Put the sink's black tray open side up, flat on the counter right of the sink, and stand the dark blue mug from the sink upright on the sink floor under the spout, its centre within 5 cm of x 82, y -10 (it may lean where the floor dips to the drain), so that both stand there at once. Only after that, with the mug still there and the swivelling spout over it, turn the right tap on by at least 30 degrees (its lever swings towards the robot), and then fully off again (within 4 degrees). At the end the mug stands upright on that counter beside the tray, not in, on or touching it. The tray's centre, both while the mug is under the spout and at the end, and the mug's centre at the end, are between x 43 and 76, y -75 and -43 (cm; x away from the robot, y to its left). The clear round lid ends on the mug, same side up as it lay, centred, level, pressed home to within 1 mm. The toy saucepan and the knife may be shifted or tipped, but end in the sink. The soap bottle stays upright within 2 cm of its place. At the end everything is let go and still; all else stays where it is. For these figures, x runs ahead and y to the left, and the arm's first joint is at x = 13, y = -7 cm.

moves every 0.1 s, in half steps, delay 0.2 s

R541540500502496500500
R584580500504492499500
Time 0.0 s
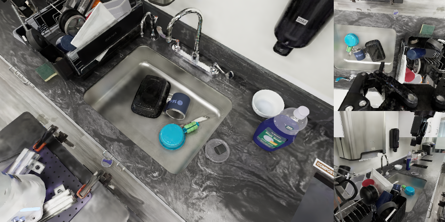C563 R410592365510599512420500560087e366521243

R621616499503490497500
R646636497503488497500
R649640496503486495500
R648638498503484495500
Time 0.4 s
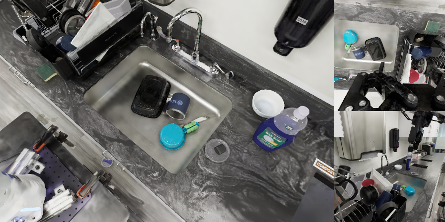C563 R420602366509598515418499558087e369520246

R646636499502484493500
R645634501504484493500
R645634503502484493500
R645634503503484495500
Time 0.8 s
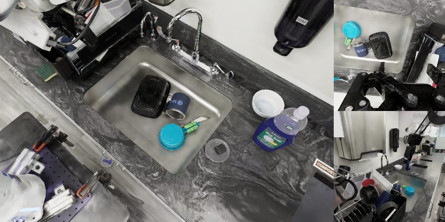C563 R444625365510598519415498552087e380517260

R647636504503484495500
R649634510503484497500
R652634516505486497500
R653636519505486497500
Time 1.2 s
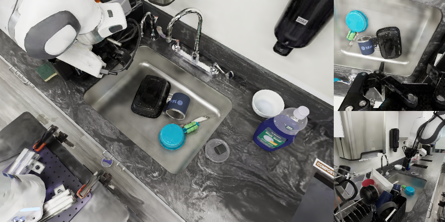C563 R464645363511597522411499546087e395518276

R655638519505486497500
R657640518505484497500
R652640524505486497500
R647640527507486496500
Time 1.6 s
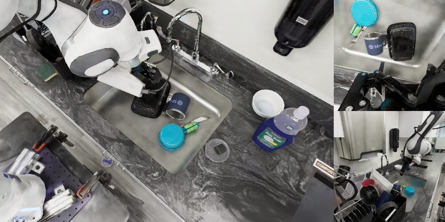C563 R484665362511596524409500541087e413526291

R632644533508488498500
R618648536508490498500
R597650542508494498500
R582652548508498498500
